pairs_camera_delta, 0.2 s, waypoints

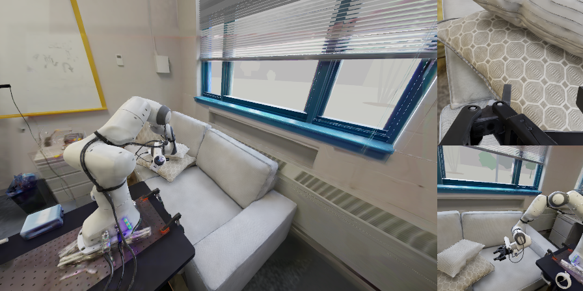R -521 135 1330, -35 9 93, 93 -12 36, 70. Camera 1000, 4 -90 -44

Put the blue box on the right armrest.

position x=-96 y=-36 z=+4 rotation rx=+7.1 ry=-14.1 rz=+1.0 grip=-1
